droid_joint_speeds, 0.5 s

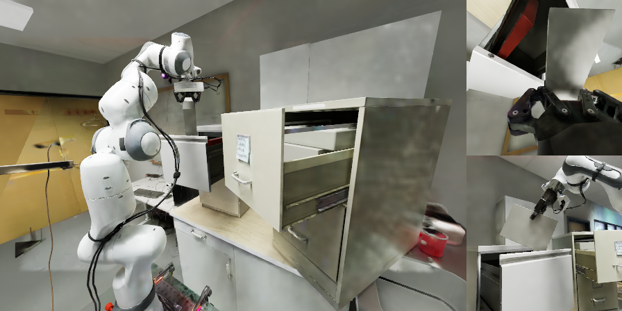R joints 34 -2 -23 -55 20 86 -29, 507 191 807, 42 46 -78, -74 68 0, 56. Camera -176 -552 734, 81 54 -23, 54 -84 -5

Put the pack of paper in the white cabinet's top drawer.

[0.00, 0.19, 0.00, 0.03, -0.11, -0.21, 0.05, 0.81]
